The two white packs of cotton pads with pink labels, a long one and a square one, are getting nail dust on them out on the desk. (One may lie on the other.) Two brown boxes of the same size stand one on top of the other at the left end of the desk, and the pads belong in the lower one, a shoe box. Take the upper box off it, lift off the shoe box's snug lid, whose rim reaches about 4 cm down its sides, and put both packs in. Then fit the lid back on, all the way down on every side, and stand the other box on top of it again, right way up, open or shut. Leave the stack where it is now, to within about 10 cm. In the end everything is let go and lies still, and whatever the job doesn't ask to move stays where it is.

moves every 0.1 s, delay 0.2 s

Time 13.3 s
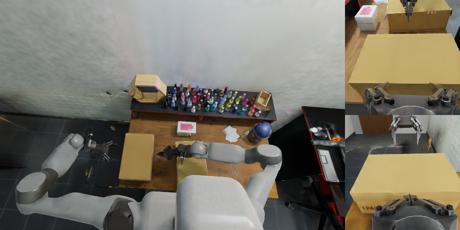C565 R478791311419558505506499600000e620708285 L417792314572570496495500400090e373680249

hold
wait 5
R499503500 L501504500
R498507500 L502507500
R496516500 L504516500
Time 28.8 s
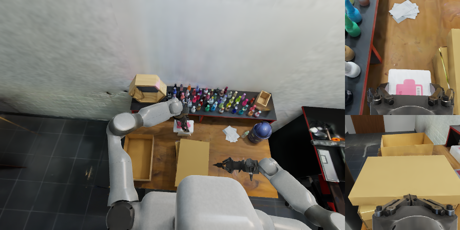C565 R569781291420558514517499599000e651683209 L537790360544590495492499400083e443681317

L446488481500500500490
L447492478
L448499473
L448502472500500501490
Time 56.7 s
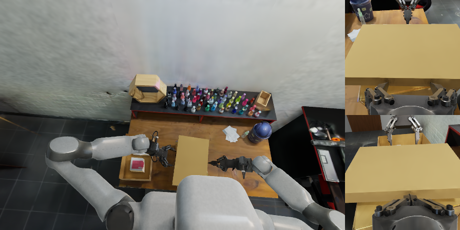C565 R558778294422561516519500598000e651684213 L508779301569571488484499401090e390673284

R432487504502495502500 L454493503500499496500
R431488504502494501500 L453496503501499496500
R430488504502493501500 L453498503501498496500
R430489505502493501500 L452498504501498496500
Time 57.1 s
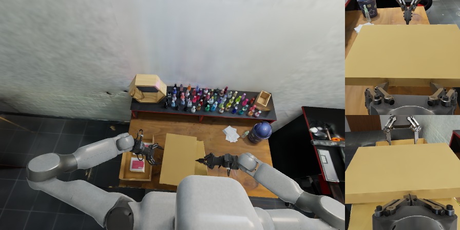C565 R538777298423561515519499598000e651687227 L488777304570571490486500401090e379675265

R430489504502493501500 L452498504501498495500
R430489504502493501500 L452498505501498495500
R430489503502493501500 L452499505501498496500
R430490504502494501500 L453498506501498496500
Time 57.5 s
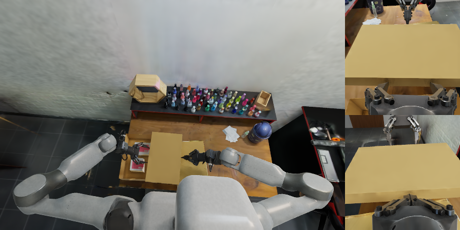C565 R519776302424563513515497599000e648691247 L468778306572569493489502401090e372680248

R432491504502494501500 L454498506501499496500
R433492503502494501500 L455499507502499496500
R438494502502495502500 L460501506502499496500
R442496501501495502500 L464503505501499497500
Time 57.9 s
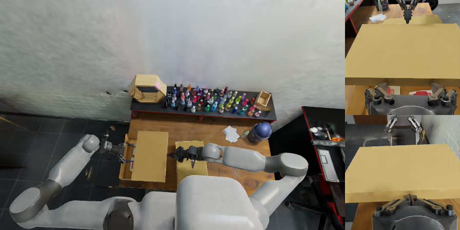C565 R494776307425566511510495599000e634696273 L444780309575566496492503400090e371686236

R449500498500496502500 L470506503
R453501497500497503500 L474508502
R460502495500498503500 L481507501
R464501495500498503500e472504520 L485506501
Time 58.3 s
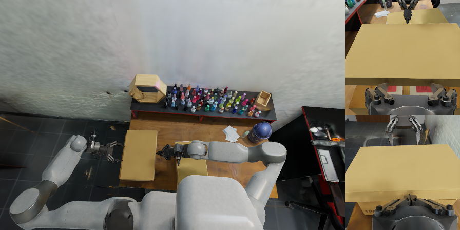C565 R479778310426567510507494600000e621701286 L428782311575566498494504400090e371687235

R472498495500498503500e478498516 L493503501
R479496494501497503500 L499500500
R485494494500498503500 L506497500501501497500
R488492495500498503500 L509495500501501497500
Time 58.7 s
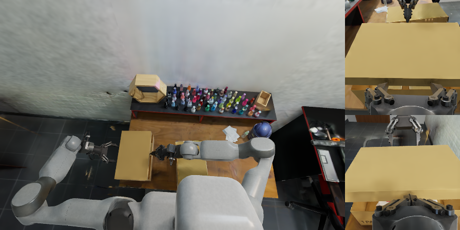C565 R469782310426566509507494600000e612703293 L418787312575566498494503400090e371685240

R490492495 L511495501501501497500
R490492495 L511494501501501497500
R490492495 L511494501501501497500
R490492495 L511494501501501497500
R490492495 L511494501501501497500
R490492495 L511494501501501497500
R490492495 L511494501501501497500
R490492494 L511494501501501497500
R490492494 L511494501501501497500
R490492494 L511494501501501497500
R490492494 L511494501501501497500
R492496495 L513498501501501497500
R494500496 L515502502501501497500
R495504495 L515506501501501497500
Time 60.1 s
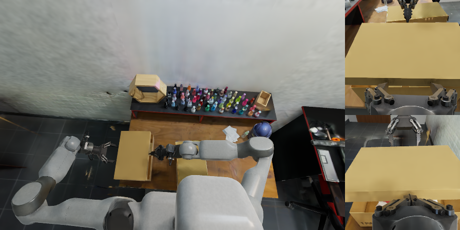C565 R468782310426566509507494600000e611703294 L417788312575566498495503400090e371684241

R494506495 L515507501501501497500
R493506495 L513507501500501497500
R492505495 L513506501501501497500
R493500496 L514502503501501497500
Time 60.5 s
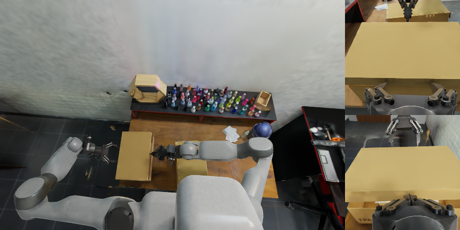C565 R469787311426566509506494600000e611704293 L419792312575566499495504400090e372683245

R494496497 L515498503501501497500
R495494499 L515496506500502497500
R495494500499499503500 L516496506500501497500
R494495501498499503500 L515496507499501497500e503502511
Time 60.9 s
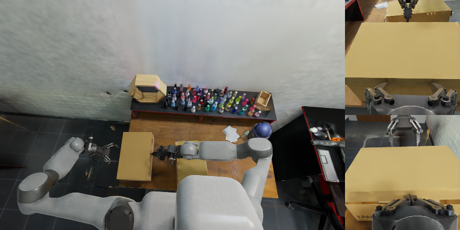C565 R470789311426566509506494600000e611705293 L419795312575566499495503400090e372682248

R494496502497499503500 L514497507498501497500
R495497502498499504500 L515497507499501498500
R495498501499499504500 L516496507500501499500
R497500499500499506500 L518495505501501500500
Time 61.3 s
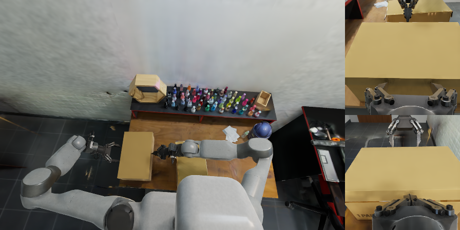C565 R471791313425566506506497600000e611706292 L420796314575566496495499400090e374682253

R500502499500500506500 L520493505502501501500
R502505498500500506500 L522492504502501501500
R502505497500499506500 L522492504502501500500
R499507497500499504500 L520496503503501498500
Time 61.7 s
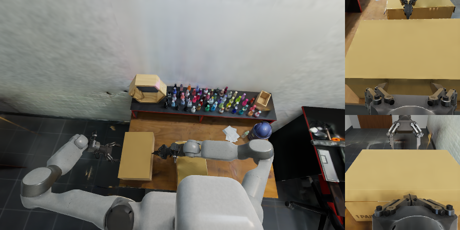C565 R471792313422562506506498600000e613707291 L421798314571570495495498400090e374682253

R496508496 L517501502503501497500e500504500
R494508495 L515504501502501497500
R492507494501499503500 L513505501502501497500
R491504494501499503500 L512504501502502497500
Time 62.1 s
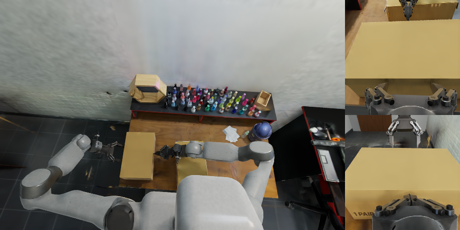C565 R474797314420560507506497600000e614710289 L423799315569572497496500400090e373682252

R490501494 L511502500502502498500
R493498495 L508500500
R496497496 L505499500500501497500
R500498497 L500499500499500497500
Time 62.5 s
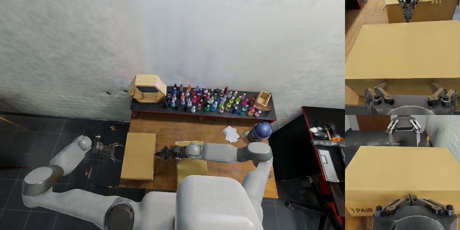C565 R474801314420559507507497600000e613712289 L424802315569572498495501400090e374683254

R505500498499499501500 L495500500
R509501498 L492501500
R513502500 L488502499
R510501501 L492501499
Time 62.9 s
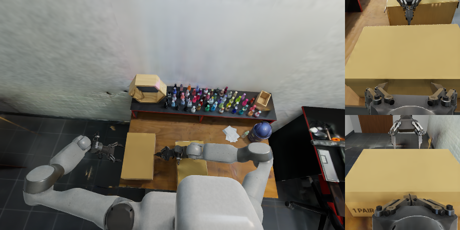C565 R475801313419558506505497600000e614712288 L423802315571570497495501400090e374683256

R506501501 L496501499e499504497
R502500500 Le499504497
hold
hold
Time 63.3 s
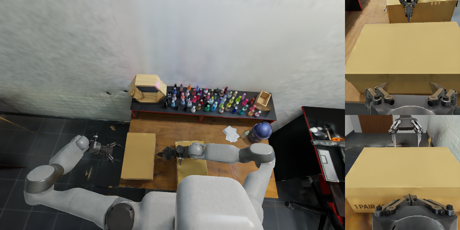C565 R477801313419558506505497600000e616711287 L421802315571570497495501400090e374683256

L499500498
hold
hold
hold
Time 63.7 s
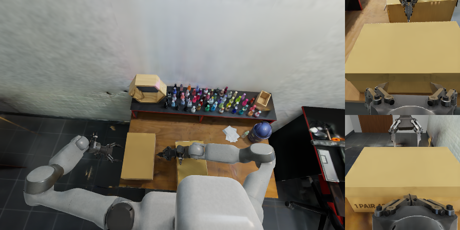C565 R477801313419558506505497600000e616711287 L420803315571570497495501400090e374684255

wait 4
R502492500 L498492500
R504484500 L496483501
R512471500 L500470502
R518461500 L504462500
R538469498500500501500 L528470496
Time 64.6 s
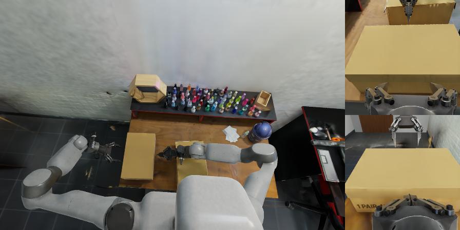C565 R478799312419558506505498600000e617709287 L419799315571570496495500400090e373684252

R554482495 L550483492501499499500
R570495494500500499500 L567491484
R572498491 L570494482500500498500
R574498493 L572495481
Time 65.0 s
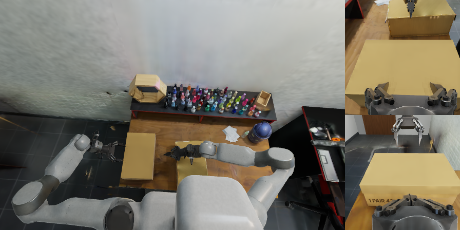C565 R494788309418557503503498600000e631700276 L431789312571571498497500400090e371685241

R573499491499501500500 L571497480499500499500
R573499492 L570497478
R574500494500501499500 L571497477499500499500
R575499494 L570497477
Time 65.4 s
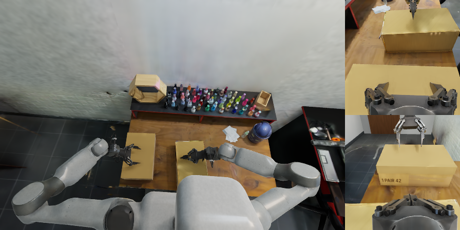C565 R521786303418557501500499600000e644693256 L458788307571570500500500400090e372684242

R574499494500501499500 L570497476
R570503494 L565501479498501499500
R565507496 L560505481e518504551
R554513497 L549511486e520510547
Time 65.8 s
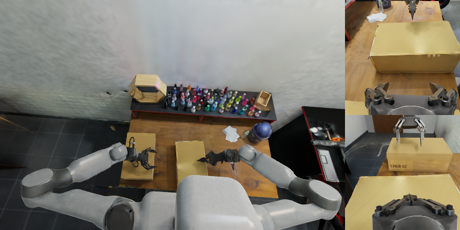C565 R545785299418557499498499600000e650688238 L482787301571570501501500400090e374682254

R546517499 L543514490
R531515498 L528513494
R520511499 L517510497
R508505499 L506506500
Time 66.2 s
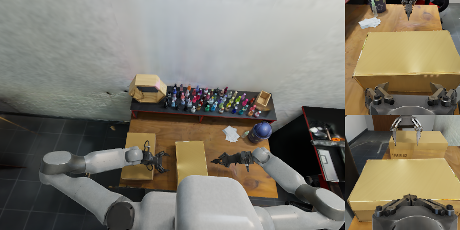C565 R566789297418557500499498600000e651687230 L503790296572570500501499400090e382685273

R503503500 L502503500
L499502501
hold
hold
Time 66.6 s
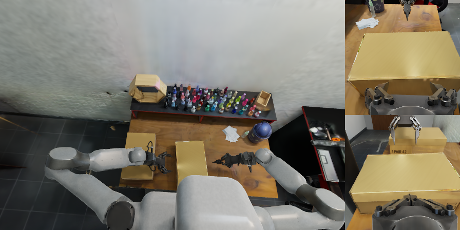C565 R571792297419558501500498600000e651687230 L507792295572569499500499400090e385686278

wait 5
R499504500 L501504500
R498508500 L502508500
R496519500 L503520500
R494528500 L504529500
R492536498499499499500 L504537500
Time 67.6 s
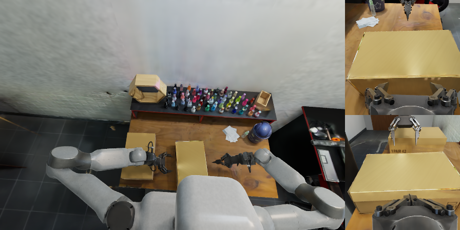C565 R571793297418558501500499600000e651688231 L507794296572569499500499400090e386687279

R490540497 L504539501500499501500e524511528
R488532497 L506532501e526506528
R486523496 L507523500
R486511498 L510510501
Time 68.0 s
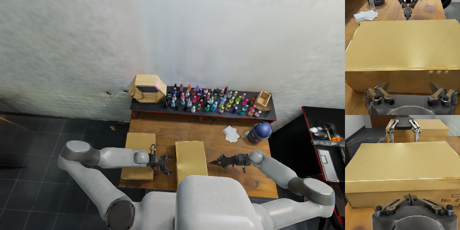C565 R568807298419558501501498600000e649692241 L510808296572569500501499400090e393693288

R486504498 L511503499
R488499498 L511497500e516491516
R489496498 L510495499500501500500e517488517
R489492498 L509492498501503499500
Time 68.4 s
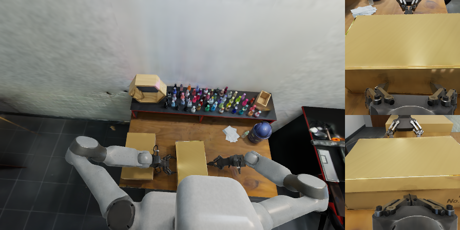C565 R564811297419559501501499600000e648694245 L513813296571570501502499400090e399694294

R489490498 L509489498501502498500
R489483498500498503500e502500491 L508481497500502497500
R488476499500498503500e503498487 L508474497500501497500e499482501
R486469501 L505468499e495478498
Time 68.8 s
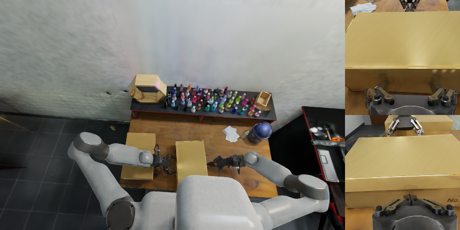C565 R564811297420560501501500600000e648694244 L513813297569572500502499400090e402692297

R484465500 L503465499501501497500
R484469502502499502500 L503470499501501497500
R485476502502499502500 L505477499
R488484500501499503500 L507485498
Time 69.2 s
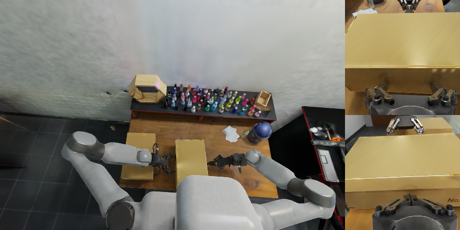C565 R562803297420560500501501600000e650692239 L512804296570572500501499400090e400684295

R489489499501498503500 L508489498
R489491499501498503500 L509491498
R489491500501499502500 L509491498
R489491500501499502500 L509491498
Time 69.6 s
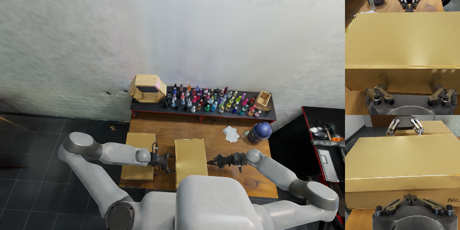C565 R561800297420560500501501600000e650691237 L511801297570572500501499400090e398682294

R489491500502499503500 L509491498
R489492500502498503500 L509491498
R490492499501498502500 L509491498500501497500
R490492499 L509491498500501497500
